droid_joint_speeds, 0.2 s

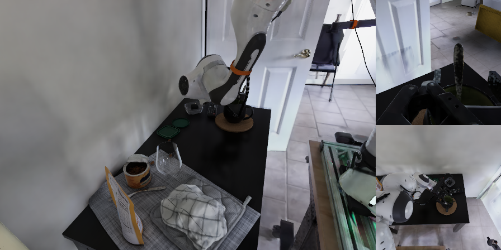R joints -1 35 -13 -113 -59 104 -34, 438 -329 144, -47 -81 -36, -86 51 0, 65. Camera 313 567 545, 34 -77 -54, -92 -38 -3

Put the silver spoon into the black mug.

[0.11, -0.09, 0.07, 0.08, 0.12, -0.19, -0.09, 0.01]
